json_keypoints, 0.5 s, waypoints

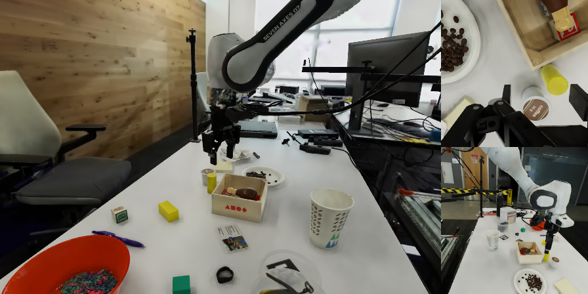R 632 -68 107, 1 -2 -100, 46 89 -1, 67. Camera 447 580 384, 27 -90 -33, -96 -28 1
{"arm": {"points": [631.6, -66.2, 226.7, 612.1, -107.1, 107.3, 652.5, -29.8, 106.1]}}

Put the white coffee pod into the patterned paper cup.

{"arm": {"points": [675.7, -86.8, 206.6, 649.0, -121.5, 86.6, 701.5, -51.5, 86.5]}}
